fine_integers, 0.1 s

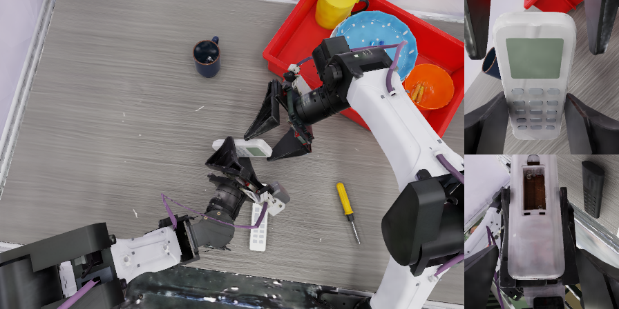R 312 -39 145, -32 75 -58, -29 -66 -70, 71. L 301 5 112, 94 -32 -10, -28 -62 -73, 49. Camera 145 1 756, 22 2 -98, 13 -99 0
31187,-3892,14492,-22295,1613,5332,7081,30070,470,11160,-17693,11481,-18495,4852

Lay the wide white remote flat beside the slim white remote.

31202,-4172,14548,-22326,1660,5408,7164,30070,470,11160,-17693,11481,-18494,3385
